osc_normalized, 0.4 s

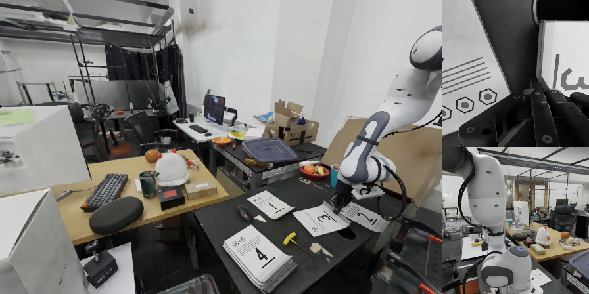R 407 -261 29, 5 7 -100, 40 91 8, 3. Camera 241 588 615, 72 -60 -36, -64 -77 0

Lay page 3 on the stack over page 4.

[0.042, 0.096, 0.549, 0.000, 0.003, -0.002, 1.00]
